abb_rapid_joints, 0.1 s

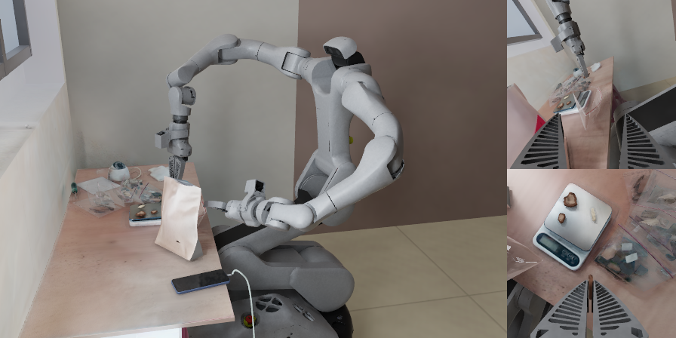R joints 26 -50 -125 -92 130 -59 -26, 267 -246 88, 13 5 -99, 38 -93 0, 6. L joints 57 74 60 -90 -33 -43 -41, 196 106 118, 22 -92 -32, -89 -5 -46, 103. Base. Camera 664 1619 834, -34 -88 -34, -93 36 0
T_ROB_R: MoveAbsJ [25.7,-50.2,-125.1,-92.3,129.9,-59.3,-26.1], vmax, fine, tool0;
T_ROB_R: g_MoveTo 6.4;
T_ROB_L: MoveAbsJ [57.1,74.2,60.2,-89.5,-33.3,-42.7,-40.7], vmax, fine, tool0;
T_ROB_L: g_MoveTo 103.3;
Set_base [0.0,0.0,0.0];

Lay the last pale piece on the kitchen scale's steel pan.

T_ROB_R: MoveAbsJ [24.3,-46.2,-124.0,-87.5,130.1,-59.3,-24.5], vmax, fine, tool0;
T_ROB_R: g_MoveTo 1.9;
T_ROB_L: g_MoveTo 104.1;
Set_base [-0.1,0.0,0.0];
